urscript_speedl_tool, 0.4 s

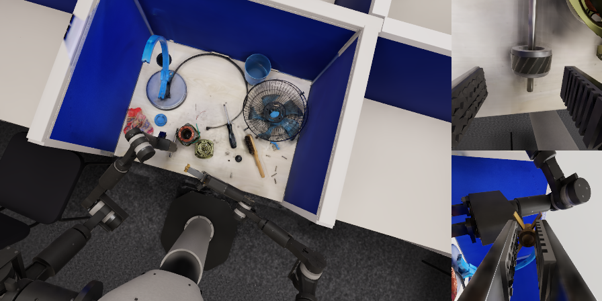R -133 1033 16, -82 -35 44, 31 -94 -17, 13. L -257 1149 119, 16 99 -4, 96 -17 -22, 55. Camera 1228, 0 100 9, 100 0 0

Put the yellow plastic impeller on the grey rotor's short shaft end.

speedl(in_tool([0.000, 0.000, 0.000, 0.00, 0.00, 0.00]), a=5) # right
rq_move(255) # right
speedl(in_tool([0.006, 0.009, 0.051, -0.29, 0.01, -0.03]), a=5) # left
rq_move(79) # left
